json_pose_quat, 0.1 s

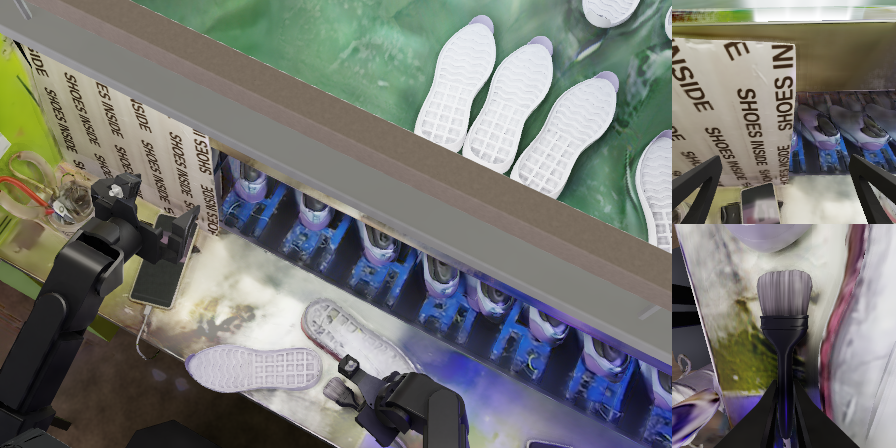R 339 -161 17, -15 29 -95, 96 -18 -20, 12. L 436 236 280, 91 -1 -42, -1 -100 -1, 99. Camera 167 -190 1264, 33 18 -93, 47 -88 0
{"right": {"position": [0.339, -0.161, 0.017], "rotation": [0.159, -0.768, -0.620, -0.033], "gripper": 0.012}, "left": {"position": [0.436, 0.236, 0.280], "rotation": [0.000, 0.842, -0.006, 0.539], "gripper": 0.099}}

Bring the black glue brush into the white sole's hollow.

{"right": {"gripper": 0.027}, "left": {"position": [0.422, 0.220, 0.259], "rotation": [0.023, 0.864, -0.069, 0.498]}}
